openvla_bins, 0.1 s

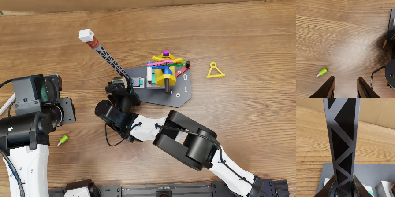R -76 -66 917, 10 -84 54, 96 -7 -28, 16. L -241 28 703, -5 -12 99, 98 -18 3, 27. Camera 900, -4 -33 -94

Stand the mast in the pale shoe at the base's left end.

129 128 128 128 122 131 0 128 128 128 128 128 128 69
